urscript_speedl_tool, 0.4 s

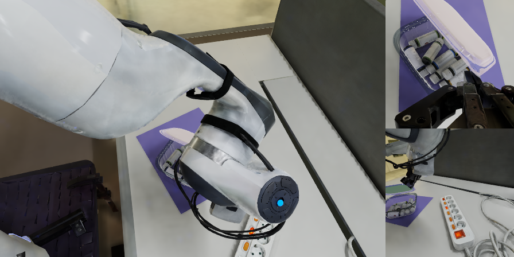R 58 622 378, -19 75 63, 90 -12 41, 0. Camera 779, 0 78 62, 100 0 0

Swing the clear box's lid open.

speedl(in_tool([0.097, 0.131, 0.006, 0.15, -0.18, -0.64]), a=5)
rq_move(255)
